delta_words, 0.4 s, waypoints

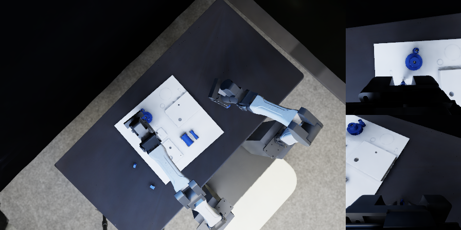R 230 1398 201, -51 83 19, 35 0 94, 32. L -116 1378 24, -24 92 30, 78 0 63, 10. Camera 1428, 0 100 8, 100 0 0

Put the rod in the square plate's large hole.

R left 2 up 3 away 1 tipaway 0 open 1 L right 1 near 1 close 10
